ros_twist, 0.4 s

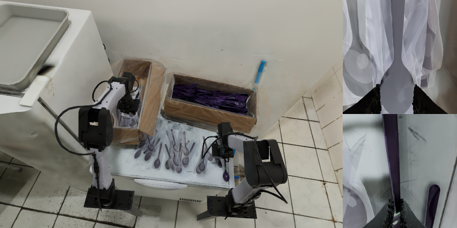R 248 -242 21, 7 -1 -100, -2 -100 1, 10. L 415 229 129, 4 -3 -100, -8 -100 3, 31. Camera -97 2 984, 52 2 -86, 6 -100 1

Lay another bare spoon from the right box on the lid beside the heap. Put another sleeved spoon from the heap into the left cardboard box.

right_twist: {linear: {x: 0.002, y: 0.001, z: 0.000}, angular: {x: 0.00, y: 0.00, z: 0.00}}
right_gripper: {position: 0.022}
left_twist: {linear: {x: 0.000, y: -0.001, z: -0.001}, angular: {x: 0.00, y: 0.01, z: 0.00}}
left_gripper: {position: 0.043}
